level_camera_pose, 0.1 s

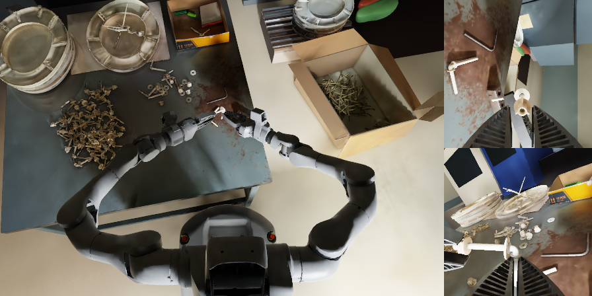R 7 1271 629, -77 29 57, 64 42 64, 5. L -49 1219 589, 71 42 57, 36 -91 22, 28. Camera 1389, 0 94 34, 100 0 0
R502818407423529557564542564005 L488805397571542557536409522028

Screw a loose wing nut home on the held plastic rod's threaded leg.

R502818407423529557564542564000 L487804398570541558534409523022
